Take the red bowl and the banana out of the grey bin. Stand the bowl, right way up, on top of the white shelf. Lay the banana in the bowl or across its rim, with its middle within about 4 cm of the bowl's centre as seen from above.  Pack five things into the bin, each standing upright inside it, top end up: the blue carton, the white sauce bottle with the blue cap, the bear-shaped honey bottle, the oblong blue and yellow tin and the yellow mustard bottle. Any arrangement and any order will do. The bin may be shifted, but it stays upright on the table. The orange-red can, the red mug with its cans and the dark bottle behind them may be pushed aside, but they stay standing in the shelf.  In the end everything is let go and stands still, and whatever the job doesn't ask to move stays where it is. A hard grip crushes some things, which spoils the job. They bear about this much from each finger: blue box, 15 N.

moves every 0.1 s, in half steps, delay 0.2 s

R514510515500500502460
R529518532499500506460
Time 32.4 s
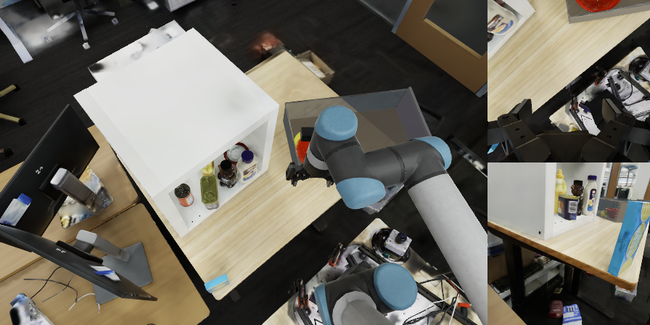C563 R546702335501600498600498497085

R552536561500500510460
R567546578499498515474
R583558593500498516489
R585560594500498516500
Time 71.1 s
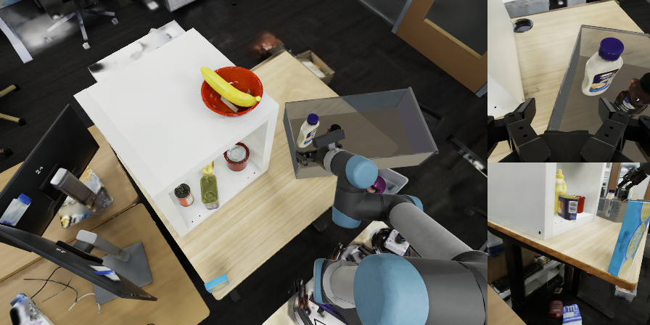C563 R549733378473573563593503537076

R379490429494506499500
R379490429494506499500
R379490429494506499500
R379490429494506499500
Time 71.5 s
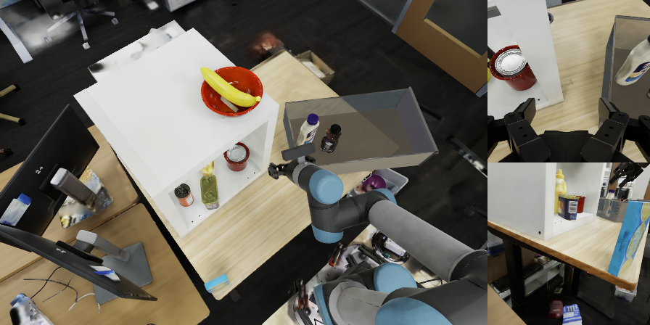C563 R527731365476575561594504533076

R377490429492506500500
R377490429492506500500
R377492429492506500500
R379492429494506499500
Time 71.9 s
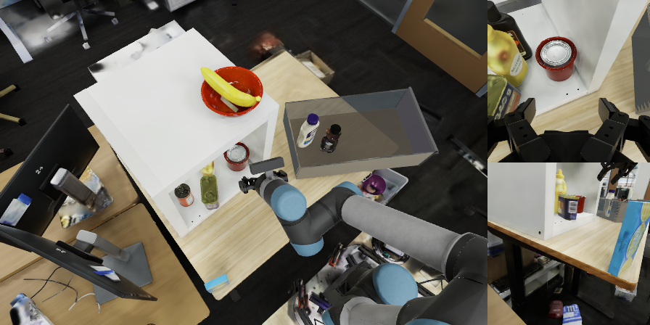C563 R505730352478579558596505529076

R385492434494504501500
R392492436494504501500
R418494452494504501500
R439494463
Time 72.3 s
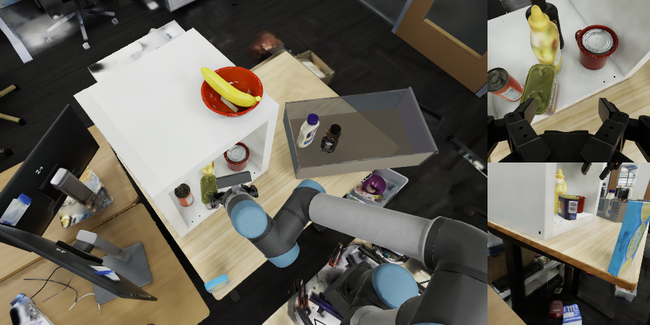C563 R484729339480581555596507526076

R471496484
R486498493
hold
hold
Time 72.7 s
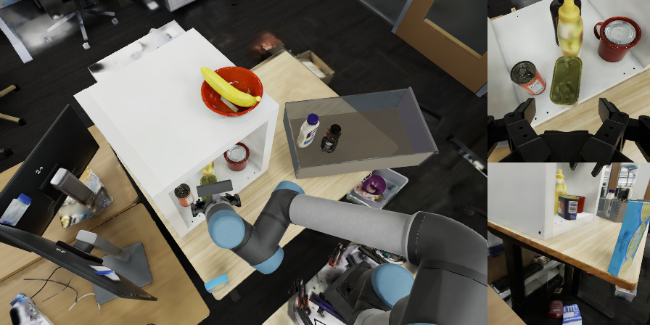C563 R476729335480582554597507524076

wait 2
R494512510500504500500
R490528519500508500500
R484556535500512500500
R480570546500512500500
R480578554500510500500
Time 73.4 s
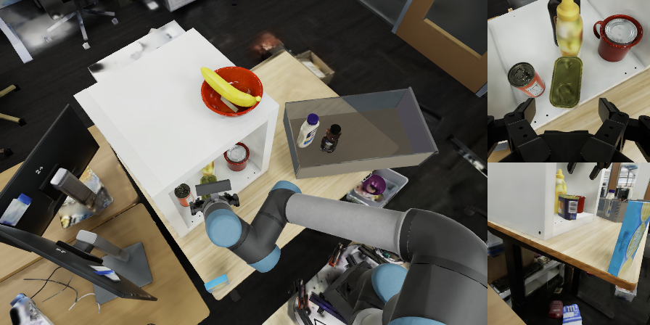C563 R475733338483582555598507521076

R482574554500506500500
R488558542
R490544533
R494532524
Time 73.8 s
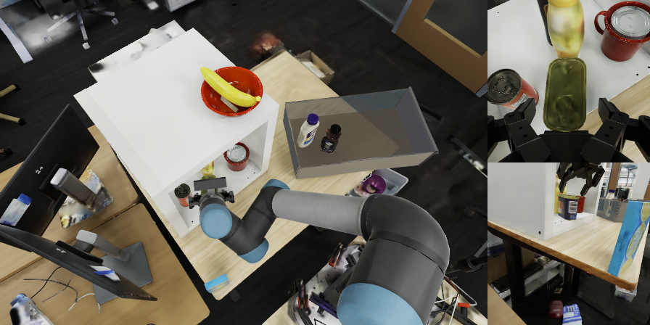C563 R472747347485582556598507516076

R494530524
R495518514
R498506507
R499498502500500500460
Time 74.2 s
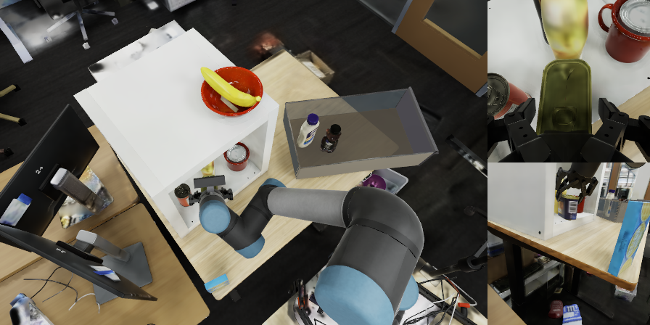C563 R470752350485582556598507516076

R500496502500500500460
R502492501500500500460
R504490499500500502460
R515482494500500500460
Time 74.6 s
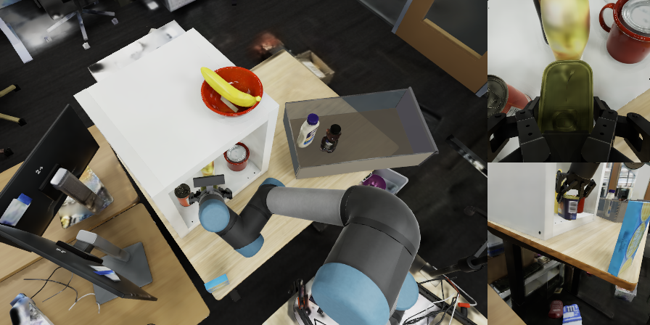C563 R470752351485582556599507516052

R525474492500500500460
R531470490500500500460
R529474491
R517484494
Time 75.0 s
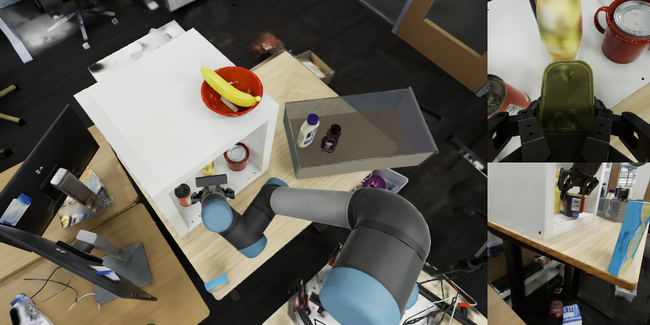C563 R474749349485582555599507516052

R510490498
R502496500
R502496500
R500496500
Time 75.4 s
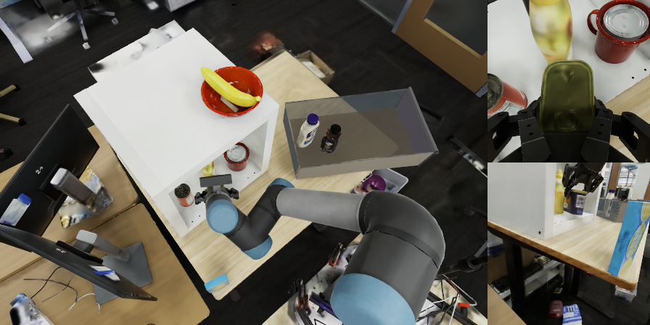C563 R476747349485582556598507516052

R500496500
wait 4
R520484499
R540470496
R578450497
R601440500
R624434509
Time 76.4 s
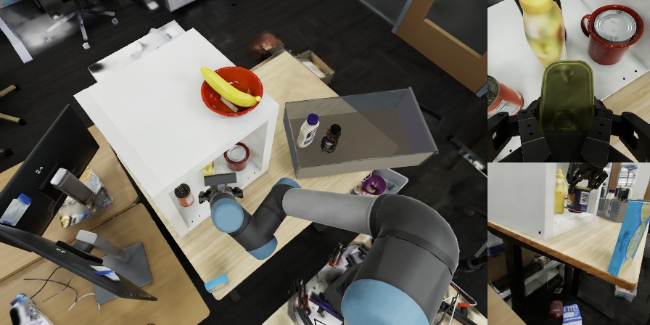C563 R482742348485582556598507516052

R629436515
R634444525
R635448530
R635456537
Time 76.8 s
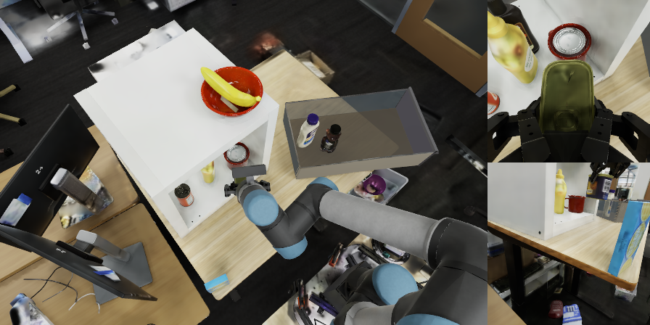C563 R505730350485582556598507516052

R636462541501502498490
R635470547
R634472551
R633476556
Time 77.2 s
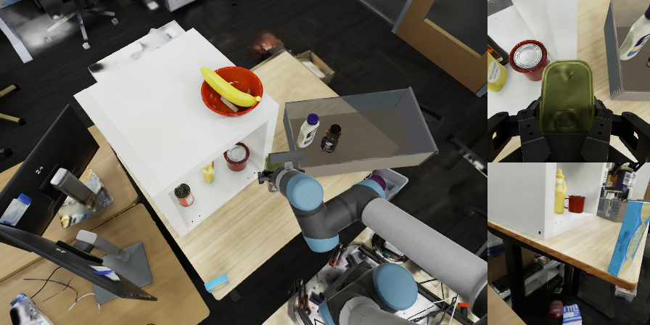C563 R530723358486581556599506515052

R634480558
R634486560
R633490562
R631494564500502498490
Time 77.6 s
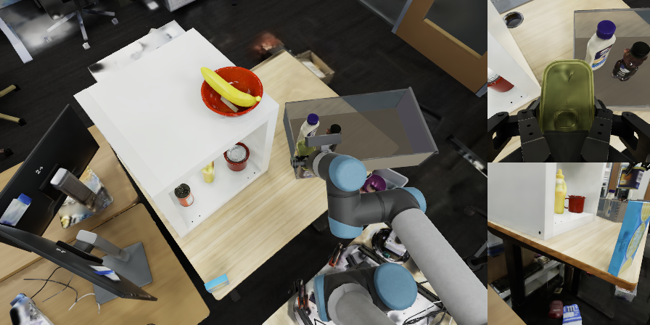C563 R554719368486581556599506515052

R632496566
R629502571
R627508574
R622524579
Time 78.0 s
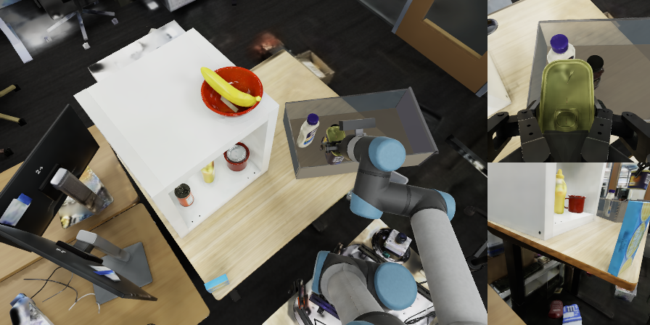C563 R578718380488582556599505514052

R619534582
R601558584500500498490
R585572586
R565596581
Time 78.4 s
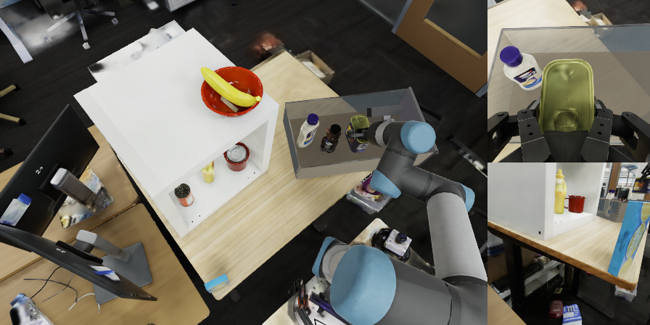C563 R600724394488582556599505514052

R558608578502502500490
R542616560
R534614547
R518592524
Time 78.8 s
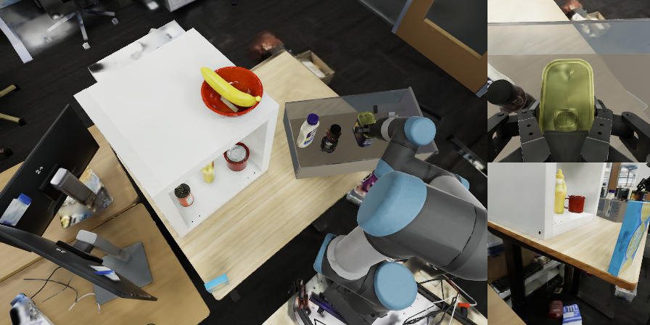C563 R610743408489582557599504513052

R509576512
R501550504
R500542502
R500522500
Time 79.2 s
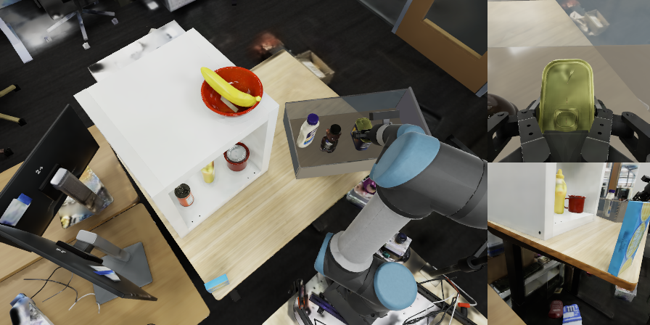C563 R613757411489582557599504513052

R500512500
R500504500500500500520
R498506500500500500520
R498506500500500500520
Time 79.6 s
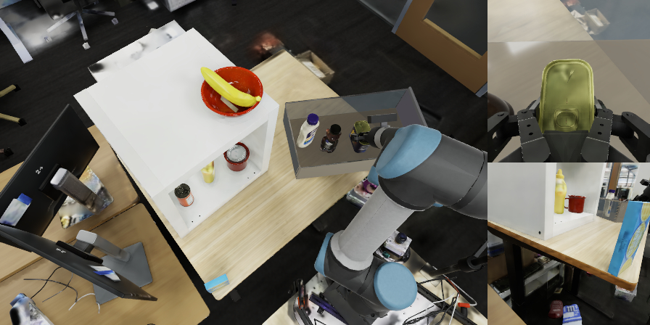C563 R613760411489582557599504513052

R498506499498500500514
R500504498
R500504498
hold
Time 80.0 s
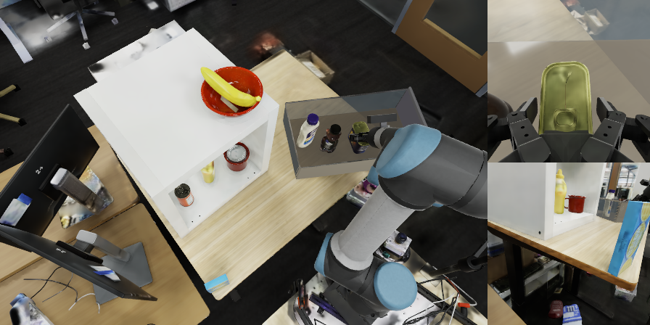C563 R613760411490582556599504513072

hold
R503480487
R506460474
R503432454
R499420445502498500500
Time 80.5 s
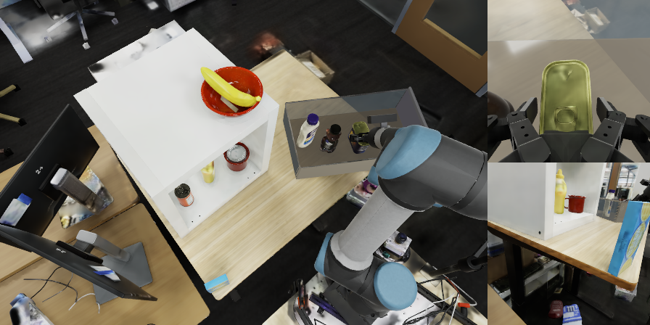C563 R613757409489582556599504513072

R478406435504496501486
R459402434506494501486
R424406434511492501487
R406414435513490501500
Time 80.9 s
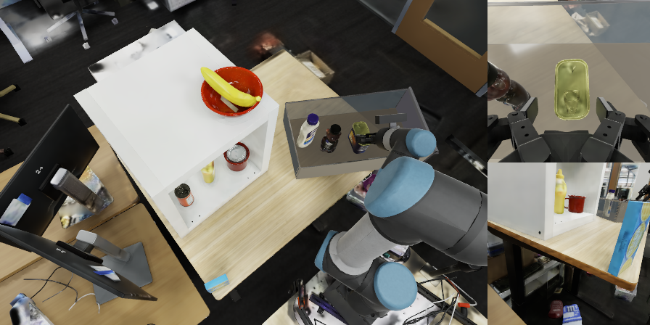C563 R610741398488581558599504515058

R384432438513488501500
R376442440511488501500
R367458444511488501500
R363464445513490503500
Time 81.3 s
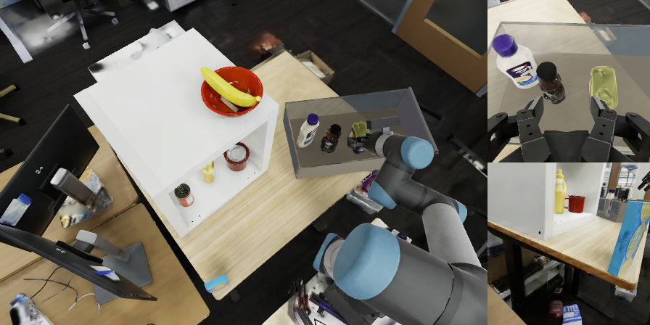C563 R591727387483576563597503522058

R359476448513490503500
R360480450513490503500
R358486453511488503500
R358488453511488503500
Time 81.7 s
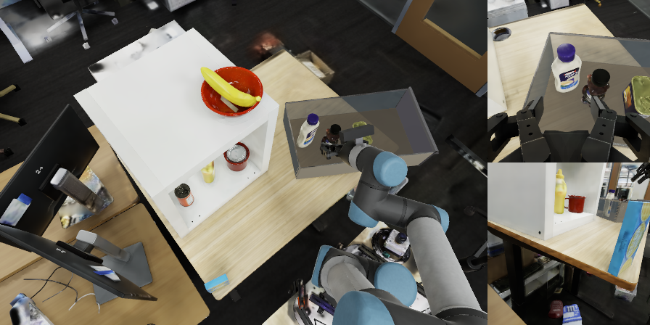C563 R566722378478570568596502529058

R357494453511490503500
R357498455511490503500
R356500457511490503500
R356500459511488503500
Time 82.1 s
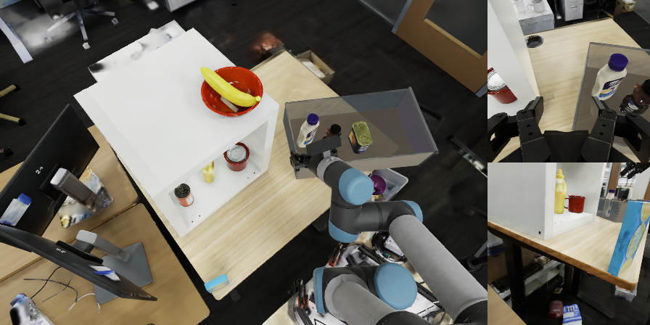C563 R540720370472564571593501536058

R356502459511490503500
R357502461512490505500
R355504462512490505500
R355506462512490505500
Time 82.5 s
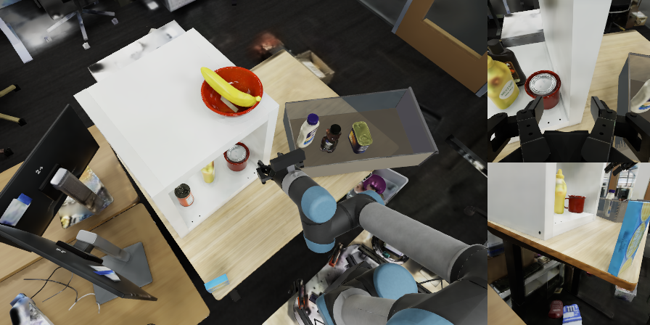C563 R513720363465558573591501542058

R361508464509490504500
R368506467509490504500
R399504475507492504500
R425504481505496503500
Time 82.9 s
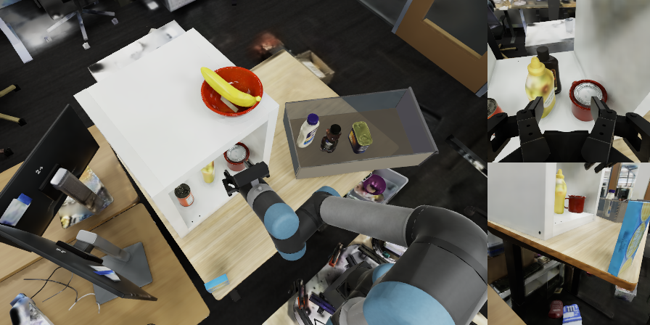C563 R488721356459552575588500548058

R467502492
R484500496
hold
hold
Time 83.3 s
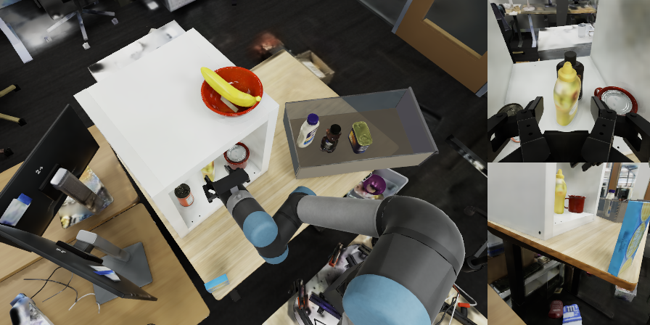C563 R479722354457550575587500550058

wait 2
R489506521
R477514541
R460524572
R451528586
R452526582
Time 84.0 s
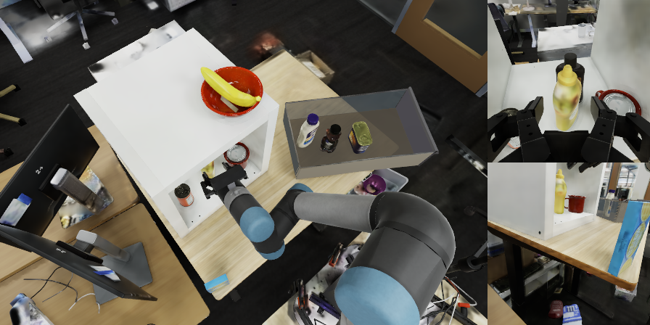C563 R475724360457550575587500550058

R462522565
R474516546
R479514540
R489508523
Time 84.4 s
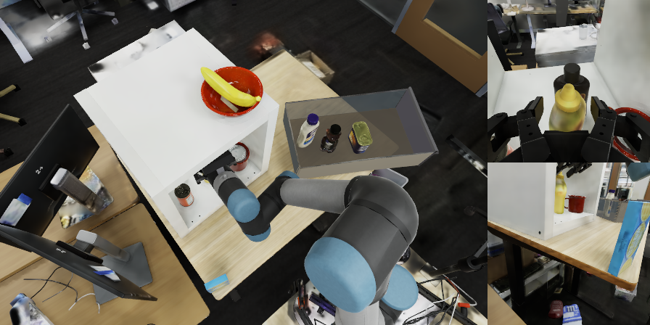C563 R467728373457550575587500550058

R495506512
R500502502502498500460
R501502504502498500460
R500502502500500500460
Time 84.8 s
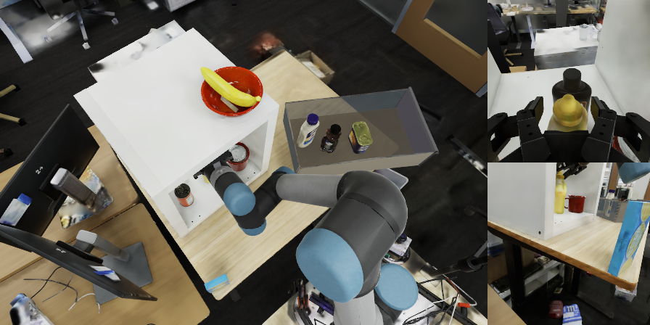C563 R466729375457550575587500550056

R500502502500500500460
R503500495500500500466
R506498490500498500466
R513494485500500500466
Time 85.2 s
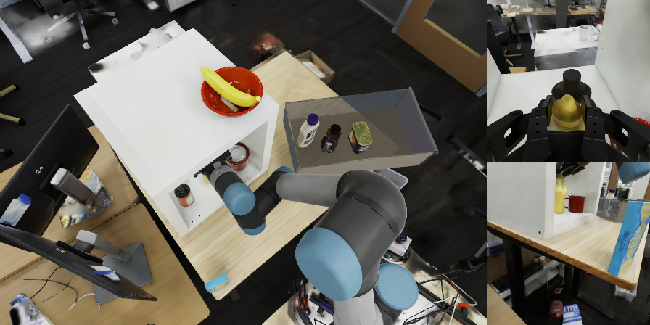C563 R466729376456550575586500550034

R516488482
R518482481
R518478479
R511484487
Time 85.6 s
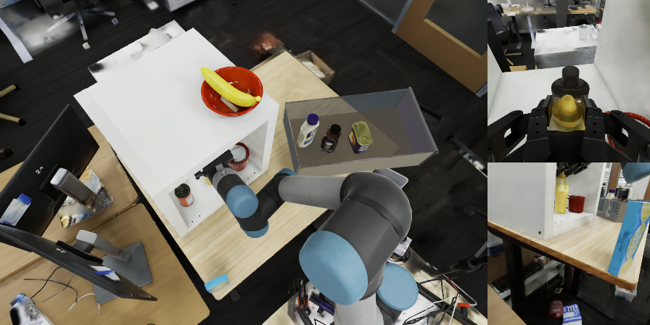C563 R468728373457550575587500550034

R506490492
R501494498
R501494498
R500492500
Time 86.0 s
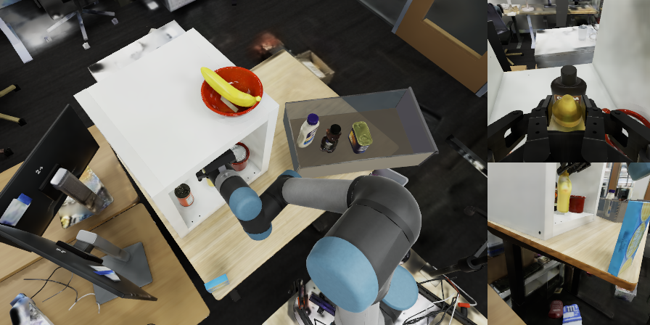C563 R470726371457550575587500550034

R500494500
R500494500
hold
hold
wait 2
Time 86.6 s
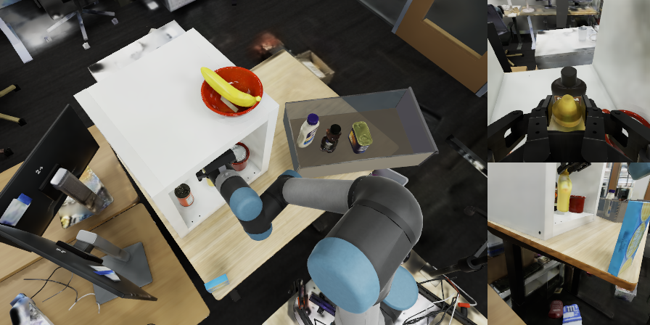C563 R470725371456550575586500550034

R519494485
R536488471
R571476447
R592470438500504500490
R615460432500506500490
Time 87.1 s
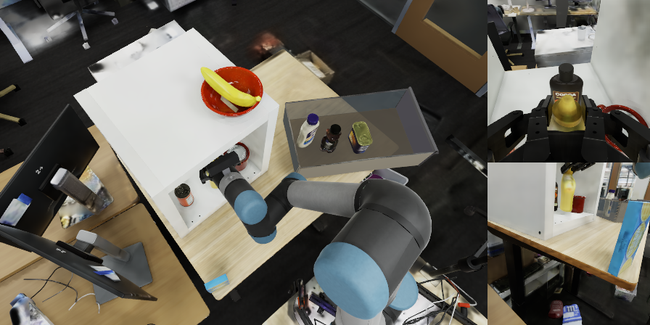C563 R475724366456550575586500550034

R620456437500510500490
R628450452500514500490
R631448464500518500490
R632442492500524500490
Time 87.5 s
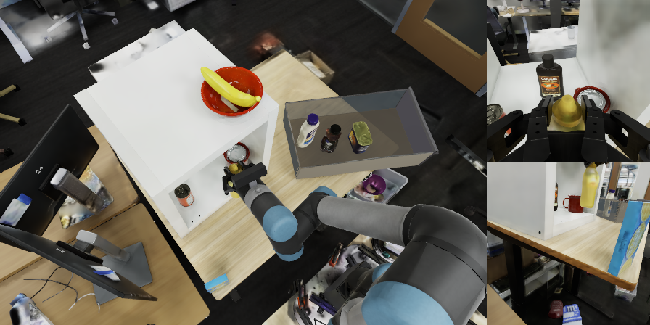C563 R497716355460550577589500546034

R632440509498530500490
R624436542498536500490
R618438560500540500490
R609440582500542500490
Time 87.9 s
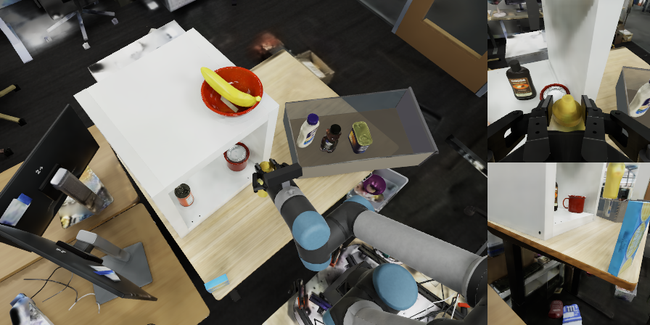C563 R521705355474550583596500529034

R606442587500544500490
R605446593500544500490
R606452595500546500490
R601470591500544500490
